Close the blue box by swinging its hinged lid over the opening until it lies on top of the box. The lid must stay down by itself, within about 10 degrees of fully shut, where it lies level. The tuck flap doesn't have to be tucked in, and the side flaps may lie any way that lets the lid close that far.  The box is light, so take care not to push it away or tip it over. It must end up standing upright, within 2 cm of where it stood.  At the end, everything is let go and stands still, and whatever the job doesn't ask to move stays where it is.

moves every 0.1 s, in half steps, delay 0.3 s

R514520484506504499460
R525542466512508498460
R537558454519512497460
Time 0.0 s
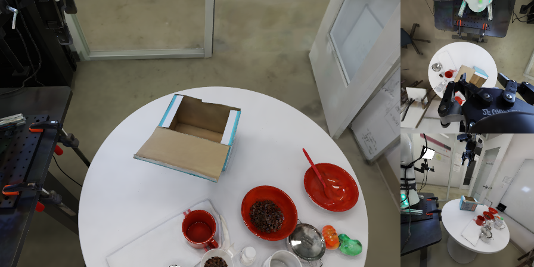C554 R441572361493600502483497598087e327489349

R545570447525512496460
R548572445527512495460
R548572445527512495460
R537552463519508497460
R538552464519510497467
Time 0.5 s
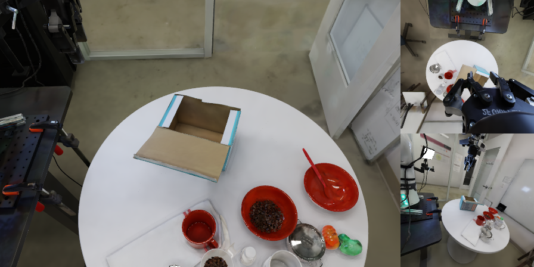C554 R445580355494599510488489599048e331488348

R542554464520510494476
R549562456523512492486
R539548462518508495500
R540554459518510495500
R546556458520510494500
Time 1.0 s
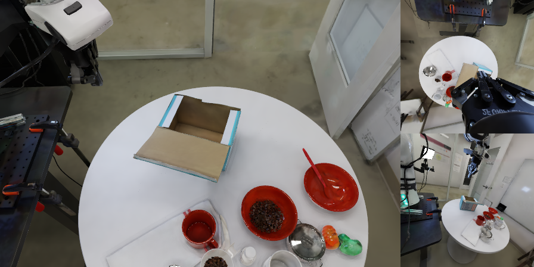C554 R451591347497597522495477597001e341488346

R553562454523512492500
R547548460518508495500
R548554457518508495500
R552558457518510495500
R556566452521512493500
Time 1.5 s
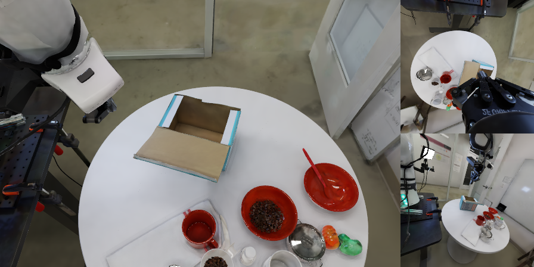C554 R456601341500594533501467594000e350488345

R548554457515510494500
R549560456515510494500
R552562457517510493500
R556570455519512493500
R545556461515508494500
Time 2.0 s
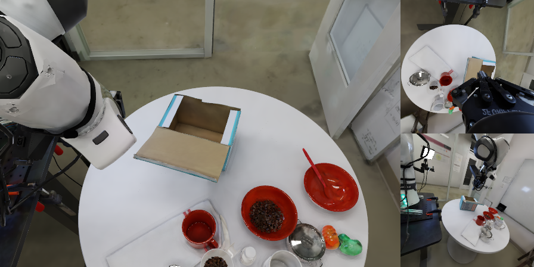C554 R462613333504589545507455589000e365491343

R543562462516508496500
R545564465520508494500
R549572465524510494500
R540556472521508496500
R541564474521508496500
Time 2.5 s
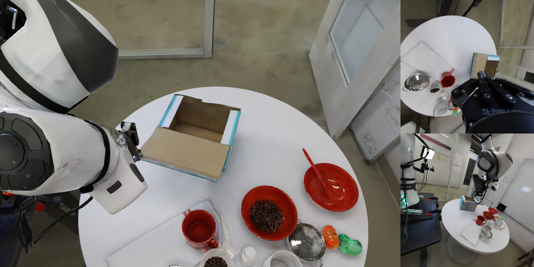C554 R468625327509585552512447584000e378497341

R542568480522508495500
R545572483523510492500
R539560484520508494500
R533554490520506494500
R531544495517506493500
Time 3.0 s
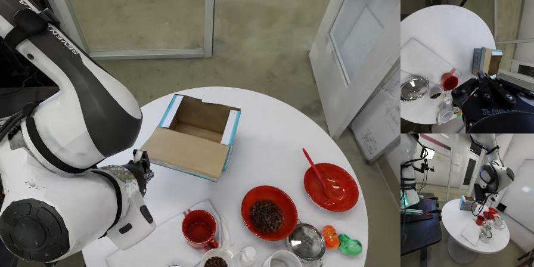C554 R472637322514579560517438577000e391505336

R529538499517506493500
R527532500514506493500
R522526500512504494500
R521520498512504494500
R520514499511504494500
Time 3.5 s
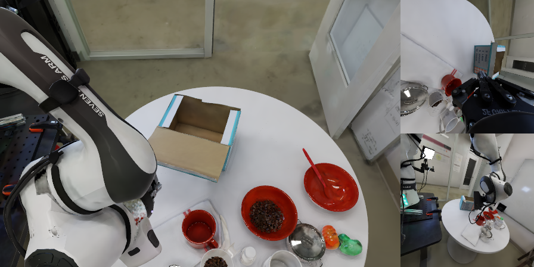C554 R475648321518573566520432570000e399514331

R520512499511504494500
R520512499510504493500
R520512499510502493500
R518508500508502494500
R515502499508502494500
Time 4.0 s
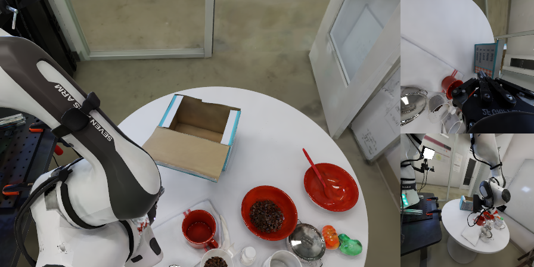C554 R476653321519571568522429567000e402518329

R515496499506502495500
R515492499506502495500
R513492500506500495500
R513492500506500495500
R511494499504500495500
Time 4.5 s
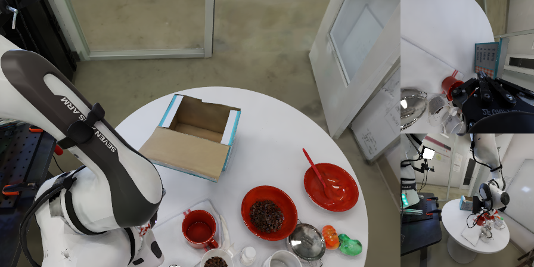C554 R477656321520570569522428566000e403520327

R508498498
hold
hold
hold
hold
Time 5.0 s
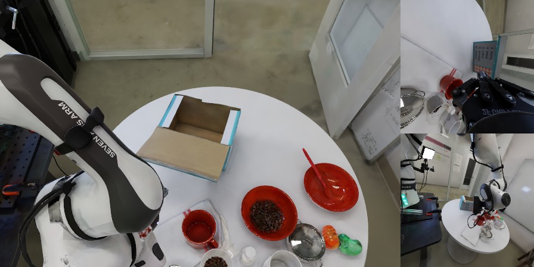C554 R478654320522567571520426564000e403521326

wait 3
R507510521
R514520540
R522524559
R524524567495500503500
R524508564492500502500
R523490560490502503500
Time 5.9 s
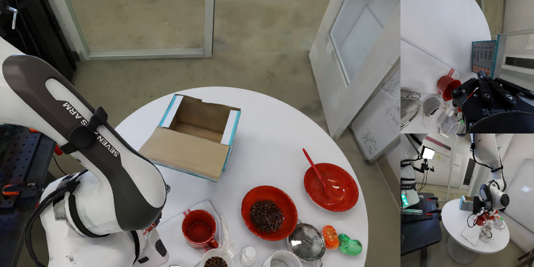C554 R480655324522566572520425563000e404521327

R517462550493504504500
R512440544493506504500
R507420544489506506500
R505410549485506506500
R506408567478506509500
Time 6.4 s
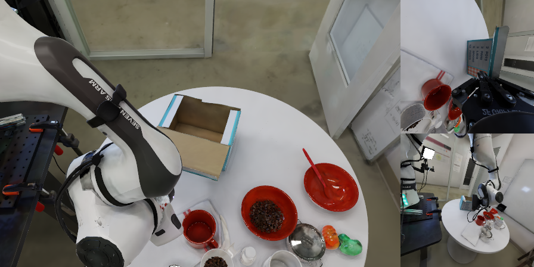C554 R485655336521565573518424563000e405521331

R503412580471504513500
R501428588467502515500
R499440589464502514500
R495458573470502511500
R495474568470504511500
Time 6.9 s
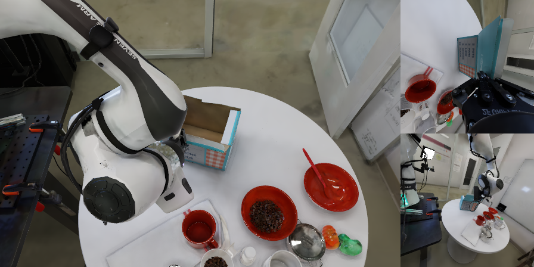C554 R491640346521570568520429568000e399512339

R499484566470504511500
R498492557472504510500
R505500565472504510500
R511506569471504509500
R513508559472504508500
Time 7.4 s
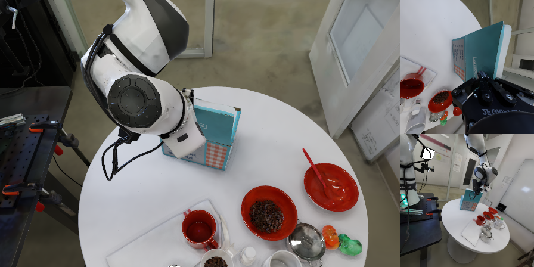C554 R494633363517581557523441577000e394506349

R519520562471504506500
R524534562470504507500
R525540552473502505500
R529554550471502506500
R531564547471504506500
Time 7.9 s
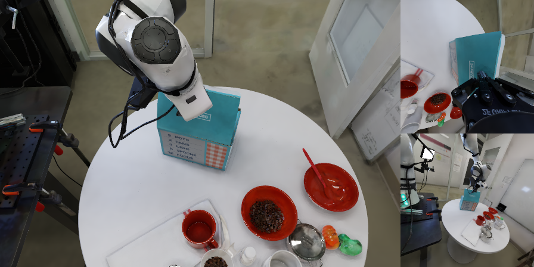C554 R496634377512588546526453584000e394507357

R530558536472504503500
R531568533471504504500
R530576532468502503500
R528558519474502502500
R526560516478502500500
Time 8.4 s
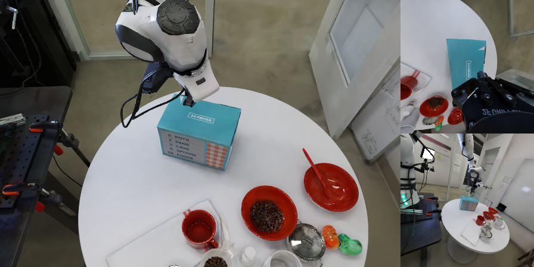C554 R498643388507594534528465589000e399512365

R525560509479502499500
R523560501481504499500
R522558500481502499500
R519516497478502498540
R517470493477502499540
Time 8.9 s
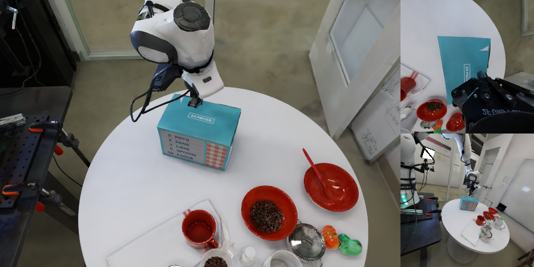C554 R500655393504597524529476593000e404520373

R511426490475502500540
R499404485472502503540
R481378481471502506540
R470362477470502507540
R470392482478502505540
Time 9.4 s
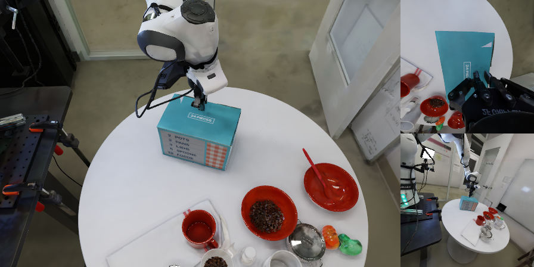C554 R502656393503599514529485595027e404523377

R473430487486502503536
R476468488490504503526
R478490484492504502517
R482494487492502502507
R485492490493502499500
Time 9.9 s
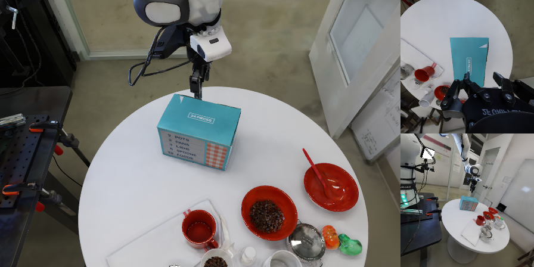C554 R501639392500600504529496596074e397516379

R489488497
R491488500
R494490501
R497494499
hold
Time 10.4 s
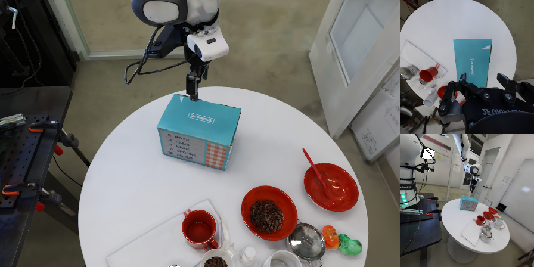C554 R499639390499600500530500595086e396515379

R504502498
R506504499
R507504501
R507502501
R507502501
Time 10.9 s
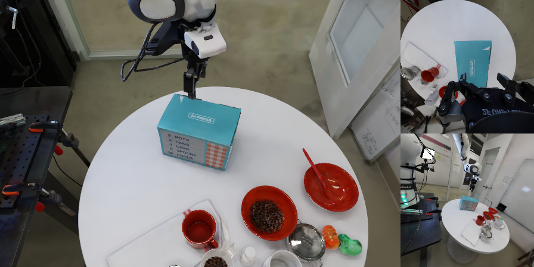C554 R498637390500600500530500595086e395513379

R505504502
R504504500
R503504501
R503504501
R503504501
R503504501
R503504501
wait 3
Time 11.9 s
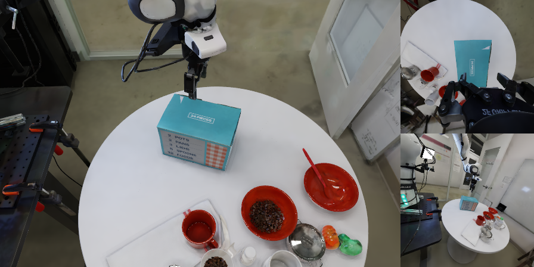C554 R498638390500600500530500595086e395513379

hold
hold
hold
hold
hold
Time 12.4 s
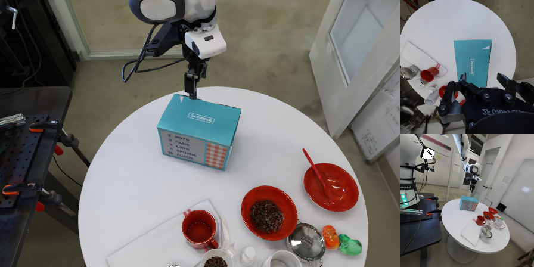C554 R499638390500600500530500595086e395514379

done
